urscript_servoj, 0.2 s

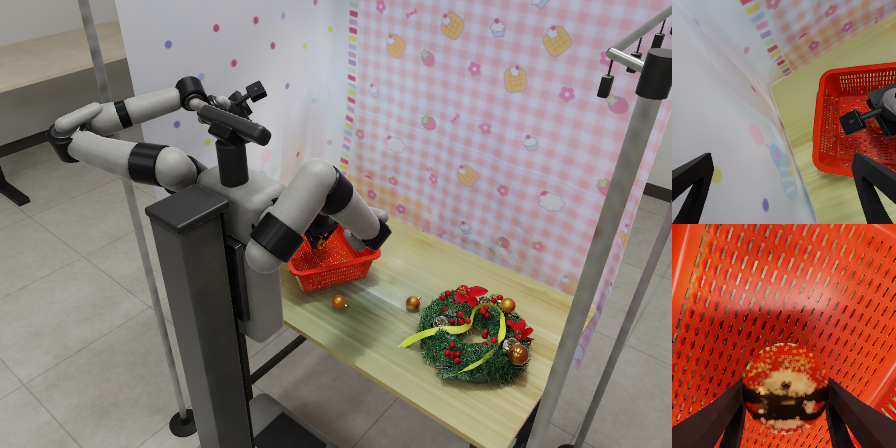R joints -39 3 -70 -95 -10 78 -46, 376 124 56, 6 15 -99, 100 -6 5, 47. L joints -136 109 -103 -142 83 54 7, 274 255 446, 80 3 -60, -29 -86 -43, 89. Camera -653 -834 1085, 63 54 -56, 65 -76 0
servoj([-0.6724, 0.0590, -1.2300, -1.6582, -0.1709, 1.3640, -0.8059]) # right
rq_move(122) # right
servoj([-2.3712, 1.8942, -1.7942, -2.4804, 1.4450, 0.9445, 0.1242]) # left
rq_move(2) # left

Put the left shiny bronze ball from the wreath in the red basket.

servoj([-0.6547, 0.0429, -1.2295, -1.6286, -0.1828, 1.3462, -0.7935]) # right
rq_move(134) # right
